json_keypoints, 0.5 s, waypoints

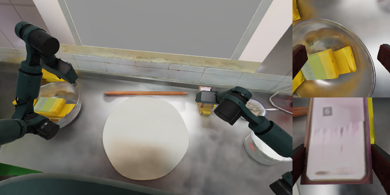R 629 -203 107, 56 3 -82, 3 -100 -2, 58. L 556 463 204, 27 18 -95, -23 -94 -24, 73. Base. Head 10 50. Camera 158 11 648, 63 12 -77, 18 -98 -1
{"right": {"points": [561.5, -206.3, 206.3, 628.2, -164.0, 108.0, 630.3, -241.7, 106.7]}, "left": {"points": [523.8, 442.1, 317.4, 545.4, 419.8, 192.6, 566.7, 507.1, 214.9]}, "base": [0.0, 0.0, 0.000], "head": [0.175, 0.873]}

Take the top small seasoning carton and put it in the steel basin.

{"right": {"points": [506.0, -149.4, 247.5, 571.4, -79.5, 168.7, 576.4, -137.6, 146.1]}, "left": {"points": [541.7, 345.0, 330.0, 565.7, 282.7, 220.5, 577.8, 372.1, 209.9]}, "head": [0.174, 0.871]}
